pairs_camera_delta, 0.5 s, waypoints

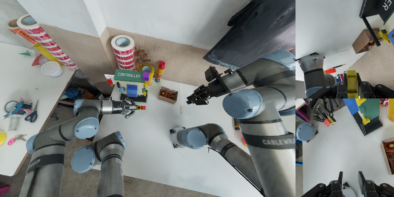R 230 9 487, -60 41 69, 38 -62 69, 33. L -64 60 581, 84 6 54, 2 -100 8, 19. Camera 762, 7 -38 -92

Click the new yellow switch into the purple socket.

R: position x=-141 y=-23 z=+29 rotation rx=-27.6 ry=+3.5 rz=+6.5 grip=+1 | L: position x=-3 y=-5 z=+0 rotation rx=+0.7 ry=+0.4 rz=-1.8 grip=-19
